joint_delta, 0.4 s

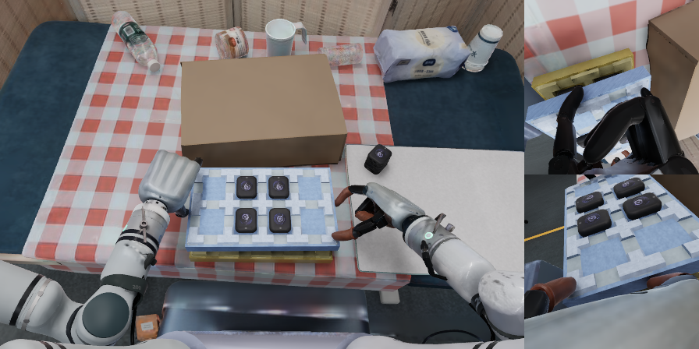R joints 23 -81 8 -125 -41 62 -31, 281 -146 90, 2 85 -53, 94 -20 -27, 69, tips -6 81 137, -11 136 158, -17 76 90, -33 82 79, -47 83 64. L joints -30 -104 -4 -112 53 89 79, 339 145 91, 17 -43 -89, 95 -18 26, 74, tips 30 82 134, 44 144 144, 33 86 79, 49 84 69, 60 88 52. Camera 13 15 723, 50 -2 -87, 0 -100 2

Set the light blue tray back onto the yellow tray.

R485465486530468492509506t500501499i500500500m500500500 L505480519542525484467499t500500500i500501500
